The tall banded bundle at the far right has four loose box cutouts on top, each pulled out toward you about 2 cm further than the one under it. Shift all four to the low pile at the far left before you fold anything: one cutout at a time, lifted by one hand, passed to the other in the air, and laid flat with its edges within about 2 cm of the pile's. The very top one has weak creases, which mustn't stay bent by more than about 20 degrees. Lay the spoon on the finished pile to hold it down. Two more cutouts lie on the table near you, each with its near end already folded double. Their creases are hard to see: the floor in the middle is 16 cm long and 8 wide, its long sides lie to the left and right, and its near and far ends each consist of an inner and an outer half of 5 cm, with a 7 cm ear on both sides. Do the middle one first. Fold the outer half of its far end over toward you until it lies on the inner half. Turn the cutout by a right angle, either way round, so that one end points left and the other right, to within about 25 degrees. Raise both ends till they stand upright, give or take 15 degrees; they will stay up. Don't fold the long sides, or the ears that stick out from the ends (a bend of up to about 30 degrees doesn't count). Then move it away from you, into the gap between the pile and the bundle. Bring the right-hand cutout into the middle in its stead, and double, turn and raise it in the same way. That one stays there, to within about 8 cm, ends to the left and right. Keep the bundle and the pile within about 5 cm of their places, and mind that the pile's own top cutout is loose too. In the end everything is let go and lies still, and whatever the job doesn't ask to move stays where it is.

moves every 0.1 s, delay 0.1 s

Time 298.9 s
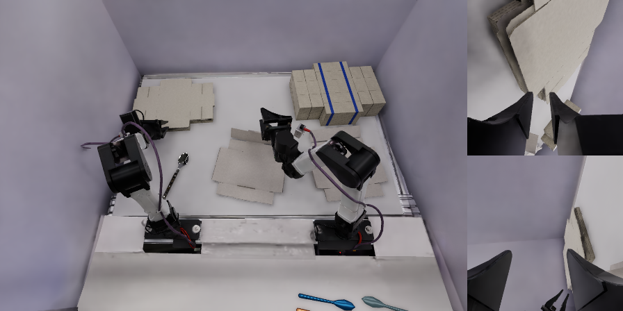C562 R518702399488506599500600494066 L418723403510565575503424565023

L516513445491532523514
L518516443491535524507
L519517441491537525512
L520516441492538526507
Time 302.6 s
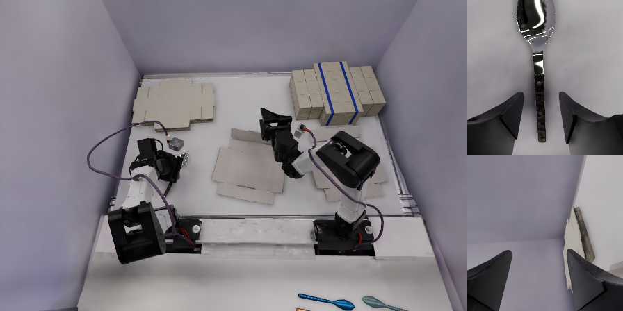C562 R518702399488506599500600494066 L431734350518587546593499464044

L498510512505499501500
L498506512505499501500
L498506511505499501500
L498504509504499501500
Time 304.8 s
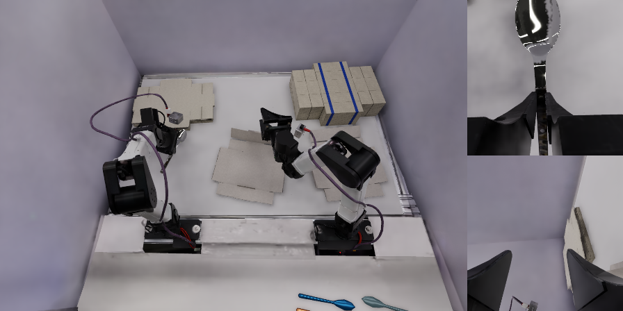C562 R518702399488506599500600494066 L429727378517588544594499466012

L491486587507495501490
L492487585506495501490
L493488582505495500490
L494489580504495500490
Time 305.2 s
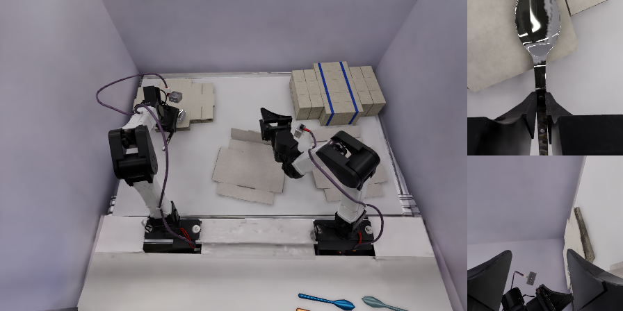C562 R518702399488506599500600494066 L427727403515587548595501470012

L494490576502495500490
L495491566500496500490
L497492557499496500490
L499493538498497500490
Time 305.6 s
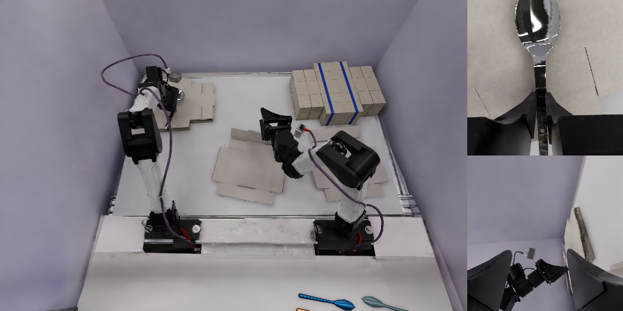C562 R518702399488506599500600494066 L424727429513585551596502473012

L500493524498497499490
L501493508498498499490
L501491502
L501490501
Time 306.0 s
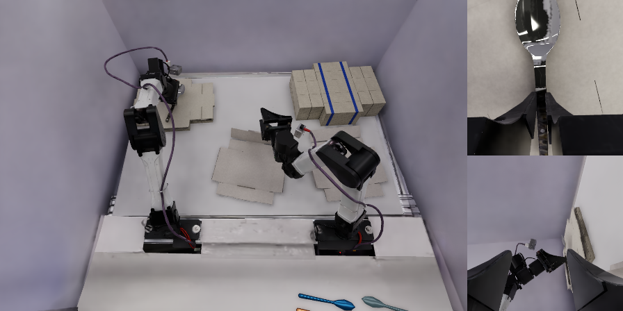C562 R518702399488506599500600494066 L424728437512586550597501475012

L501489502
L500489503
L501488504
L500489504
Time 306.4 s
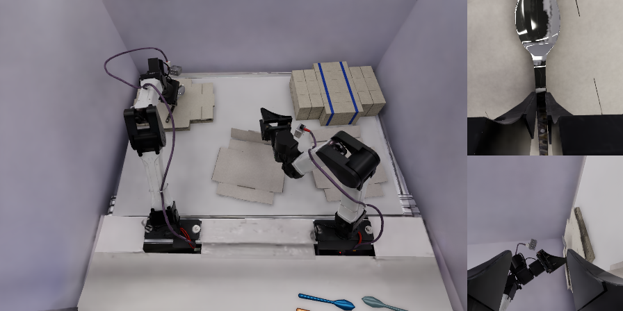C562 R518702399488506599500600494066 L424728436512586549597500475012

L500492503
L501496501
hold
hold
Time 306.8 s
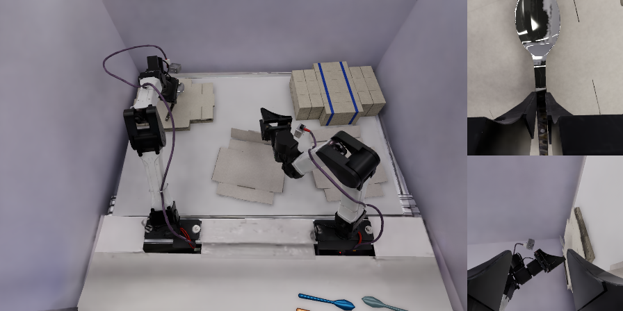C562 R518702399488506599500600494066 L424726437512586550597501476012

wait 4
L499505501
L499511501
L499517501
L500523501
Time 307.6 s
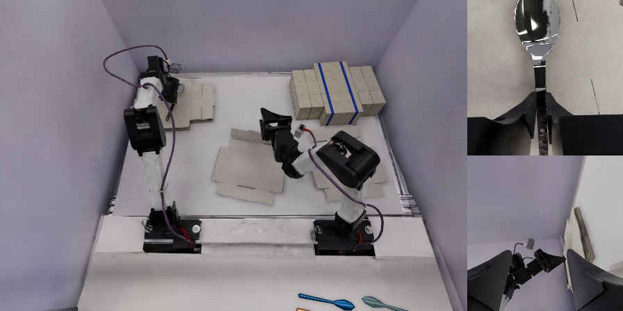C562 R518702398488506599500600494066 L424726437512586550597501476012

L500523499
L500519499
L499514500500500500519
L500512500499500500519
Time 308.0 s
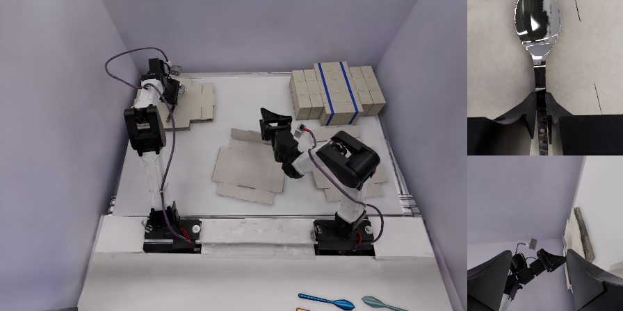C562 R518702398488506599500600494066 L424729438512585551597501476012

L500513499499500500517
L500512498
L500512497
L500508498
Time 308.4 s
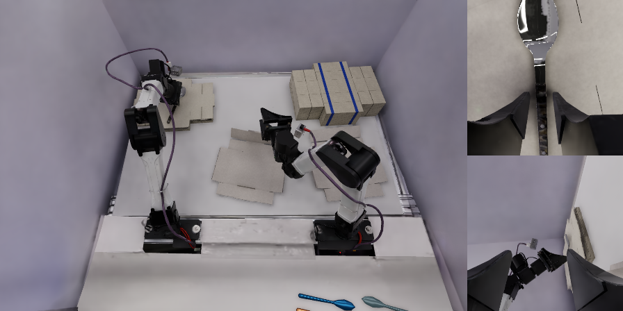C562 R518702398488506599500600494066 L424730438512585551597501476030

L500503499
R499500500500499499500 L508486490
R499500500501497498500 L517471480
R497502500503488491500 L527462468
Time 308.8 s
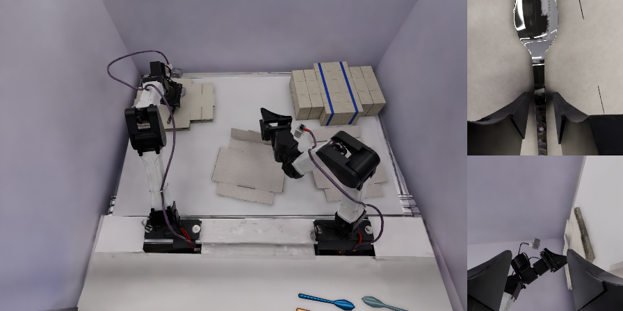C562 R518702398488506599500600494066 L424733437512586550597501476030

R494504499506479483500 L536449460502501500500
R493505499508473478505 L542451454505502499500
R490503498510469475505 L543457452508502498500
R484501495511465474506 L543469450509502497492
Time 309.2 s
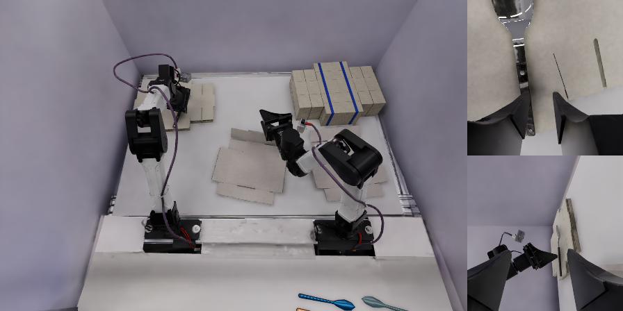C562 R519705399474507596515599497068 L436727423513587547596500473030

R481501492512463474500 L544477453511502496492
R481500491512462473500 L545481456512502496491
R481497492513462474500 L546481458513502496500
R481495493513461474505 L547479460513502495493
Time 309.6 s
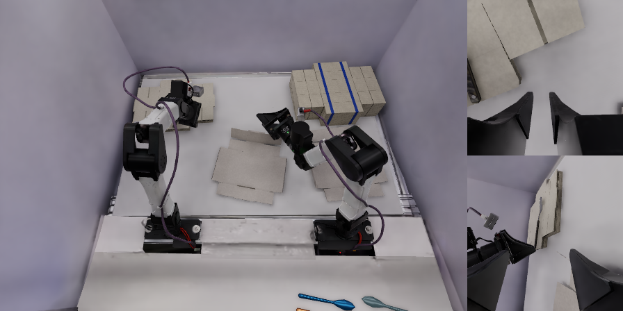C562 R517709398447511584537592511072 L450726403518586548595498468021

R482495492513461474505 L547479460514501495495
R484497491513461474506 L546480459513501495493
R486499489512462473500 L546483458512500495500
R489502488511462473500 L545484458511500494495
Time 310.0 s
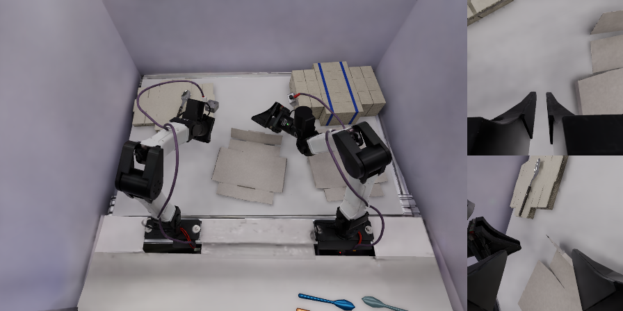C562 R513710398425519564550579535078 L466725387523582552593498462013

R491504488510463473500 L545486457511499494500
R494507488510463473505 L544488456510498494500
R496513488508464472505 L544488456510498494500
R498522486506464471506 L542490458510497494500
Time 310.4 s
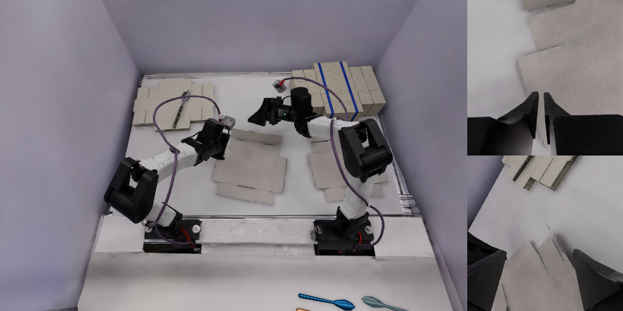C562 R509707398414532540552560562082 L482725369529578555590498456009

R500527484504465471500 L539492460509496494500
R502529481503466472500 L534498465508494494491
R504530480503468474500 L530503471507493494491
R503531477502470477500 L523508479506492495500
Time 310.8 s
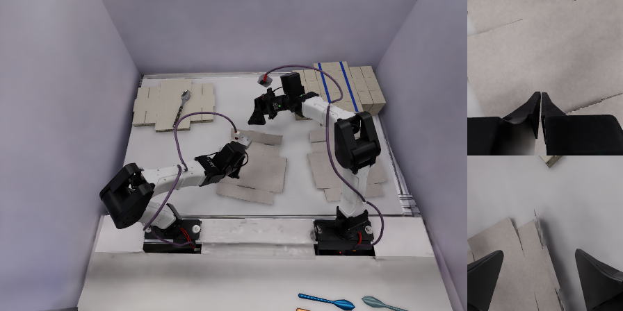C562 R509713400418555517543538582086 L497727351535573558587497451000

R503533477501472478500 L518513485505492496500
R505531481501476480500 L511512493504492497500
R506527485502479482500 L507507498504493497500
R507519487501484487500 L504499504504494497500
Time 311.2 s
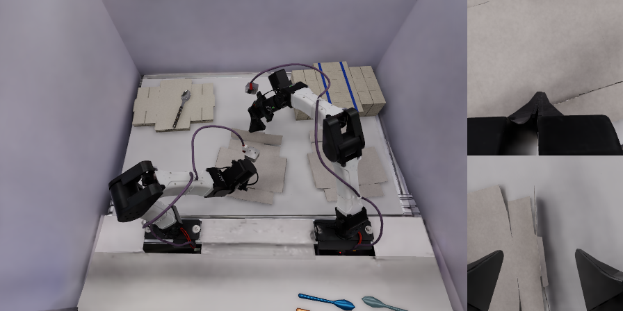C562 R509720397426567502530529591086 L502732346534573560588498453000

R506512490501488490500 L502495506504495497500
R504506492500493494500 L500495506503496498500
R502502494499495496500 L499495505502497499500
R500500495499497498500 L498496504502498500500
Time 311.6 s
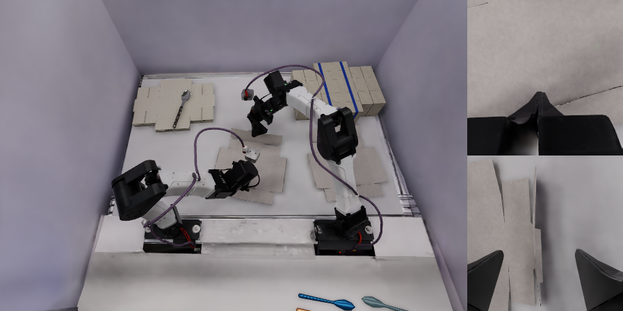C562 R511724395433574496522525594086 L503732346534571562589496455000

R498499496 L498497504502498500500
R498499496 L498497503
R497499496 L499497503
R497499496 L500497502
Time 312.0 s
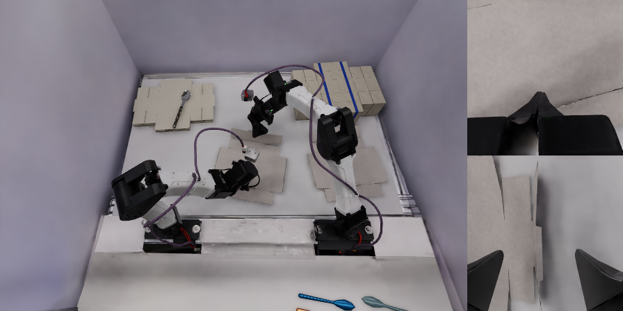C562 R511724395434575495521525594086 L503732346533570563590497456000

R498499498 L500498501
L501498501
L501498500
L501498500
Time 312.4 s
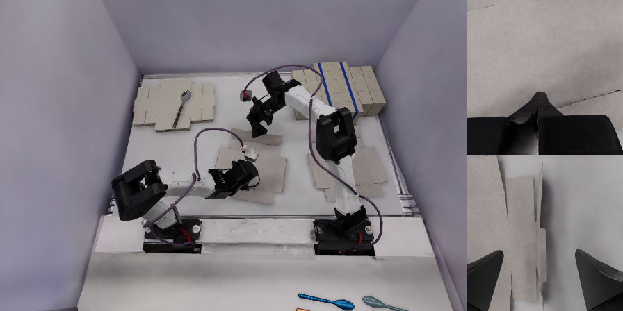C562 R510724394434575494520526594086 L503732347533570564590497457000

L501498500
L501498500
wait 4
R500508500 L501507499498500502500
R500516500 L502515497497500504500
R501524500 L502520497496500506500
R502532498 L502523497495500507500
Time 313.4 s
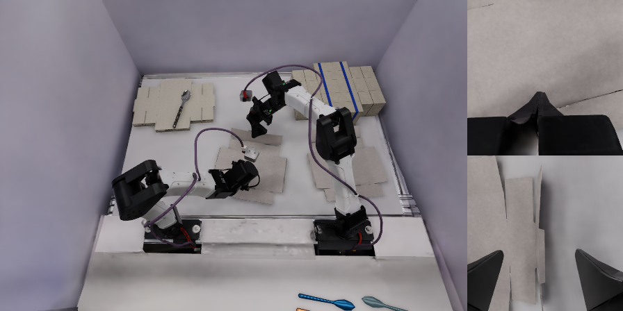C562 R510726394434575494520525595086 L502734346531572563590498457000

R501519494 L504518499496500505500
R499503491 L506512500497500503500
R496491487501500501495 L507509500498501502500
R495485482501500501495 L506509500498501502500
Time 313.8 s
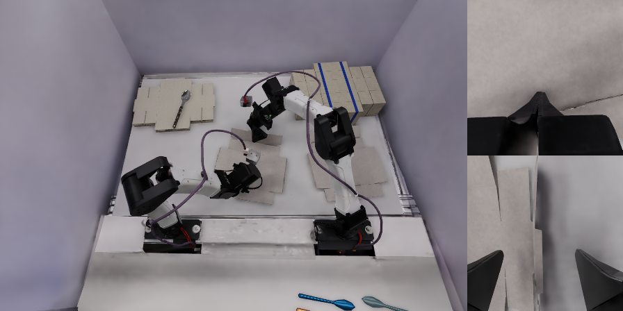C562 R511731393435575493520527594085 L502738346528574561591501458000

R494480477504500501489 L504509499498501502500
R492473478507500501492 L503509498497501502500
R492472478512501501486 L502509498497501503500
R492476480515502500490 L501509498497501503500
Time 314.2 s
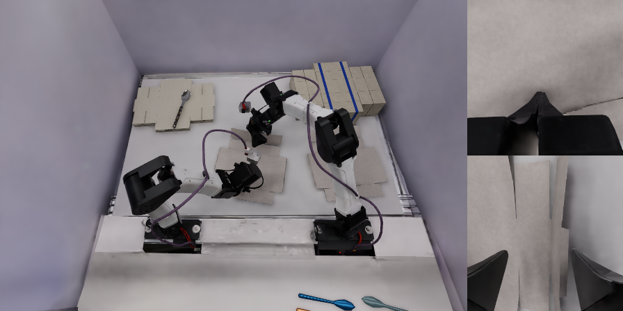C562 R510731386436576491518527595073 L503738347528574562591501458000

R493486479516503499480 L501509497497501503500
R492492480515503499486 L500509497497501503500
R492500483512504500484 L500509497497501503500
R493506485509504501493 L498509496497501503500
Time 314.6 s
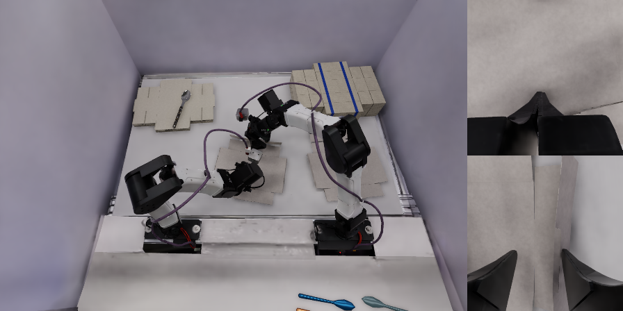C562 R508729378437578500517514597052 L504738347528574562591501458000

R495511491507504501494 L496508495497502502500
R496514495506504502500 L495509494497502502500
R497516499505503502500 L498507495498502501500
R497518500504503502500 L500505497499501500500
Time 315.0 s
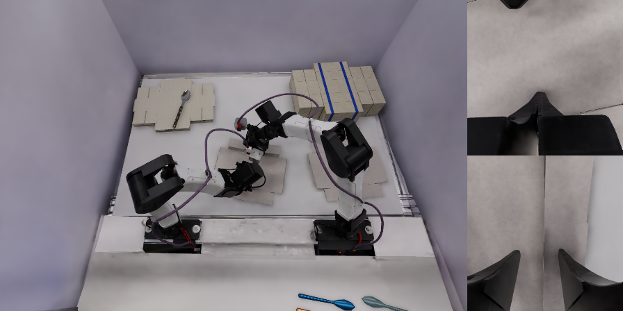C562 R507735374438578504518510598046 L504738348528574562591501458000

R497512501503503502500 L509497501501501495500
R498509500502503501500 L518491505503501490500
R499494499503503502500 L513482503504501489500
R500481498504503504500 L507474501504501489500
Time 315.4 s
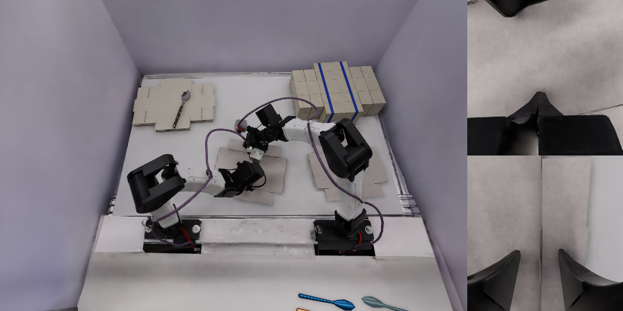C562 R506737374436577506518507598046 L506738348530573562591499458000

R505473499504502504500 L493466497505500491500
R510464501505502504500 L483459494505500492500
R526468507502502501500 L470465493506502494500
R543479509497501496500 L459478493507504498500
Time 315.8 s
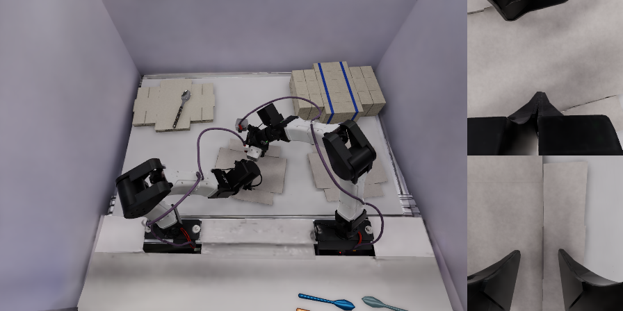C562 R507733374435576508519505598046 L505730347537568563590492457000

R560492514493500492493 L449493494508506502500
R567497515491499489493 L446500498510506503500
R566501511490497488492 L447499501512507503500
R566508505487495487500 L450497501513508502500
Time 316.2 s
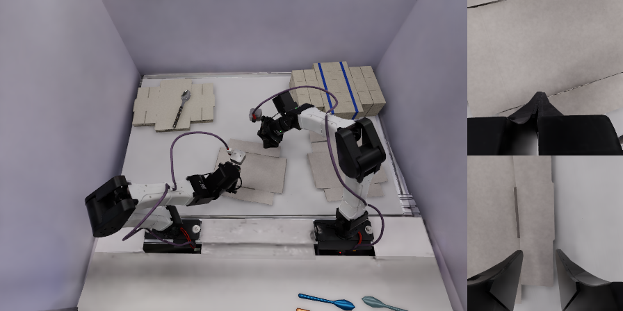C562 R523728382441580509523506597039 L491728344540565565588494453000

R557514495486495488489 L456498500511509503500
R549514489487495490491 L460502498507509506500
R531514478491495493479 L469512493500508512500
R517514473494496495485 L475521488493507517500
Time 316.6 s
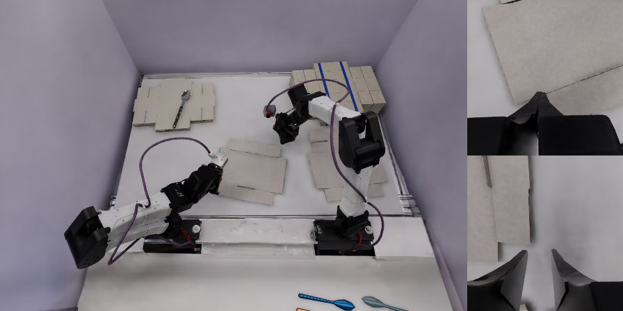C562 R540731384449586499522515596027 L478727344543558569586498449000

R507514472497497497476 L481525485489506518500
R506514472498499498486 L482523487488504517500
R502505482502499499493 L488510494493502511500
R499496491505499500500 L495499500497501506500
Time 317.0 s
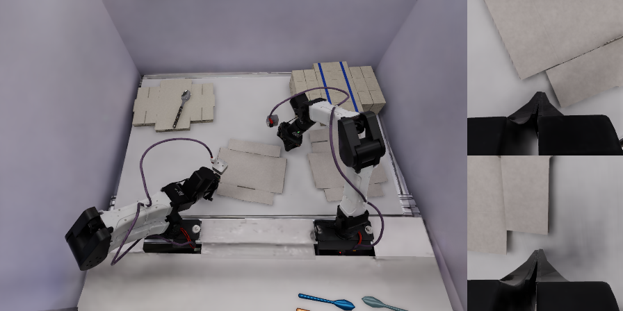C562 R544739375452587490521522595000 L470738338533576557582507443000

R498492498505500500500 L500491504
R499493498504500500500 L502489506
R501494497 L503488507504500499500
R501495496 L504488508504500498500
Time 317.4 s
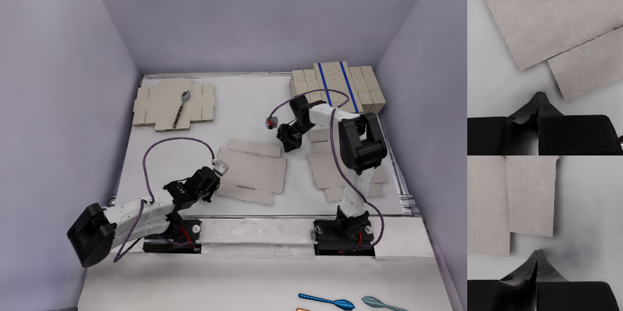C562 R543738376452587492520519596000 L469739337530578554582508443000

R501495495 L504487508504500498500
R501495495 L504488508504500498500
R501495496 L502492506503500499500
R500495499 L500496504
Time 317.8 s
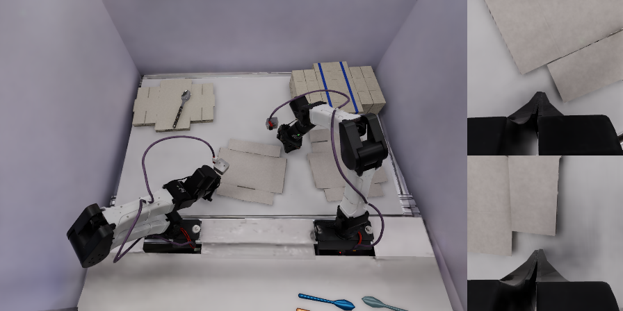C562 R543738375452587493519518596000 L470736338532577556581508442000

R500498500 L499499502
hold
R501502499
hold
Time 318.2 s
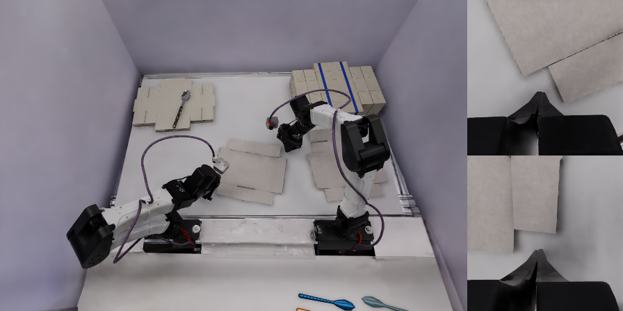C562 R543736375452588494519517597000 L470736339532576556581509442000

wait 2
R498501498500501500500 L503499504500498499500
R496501496500502500500 L506499508
R492501493501503501500 L509502512498497499500
R488500491502504501500 L512503516497496499500
